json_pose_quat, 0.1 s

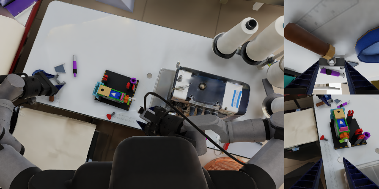R 242 4 141, 30 68 -67, 90 -44 -5, 50. L 420 401 16, 31 -33 -89, 73 68 0, 58. Camera 145 -1 1159, 18 0 -98, 0 -100 0
{"right": {"position": [0.242, 0.004, 0.141], "rotation": [0.235, -0.781, -0.473, -0.335], "gripper": 0.050}, "left": {"position": [0.420, 0.401, 0.016], "rotation": [0.213, 0.387, 0.893, -0.090], "gripper": 0.058}}

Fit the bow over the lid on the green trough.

{"right": {"gripper": 0.051}, "left": {"position": [0.415, 0.397, 0.029], "rotation": [0.183, 0.440, 0.877, -0.067], "gripper": 0.017}}
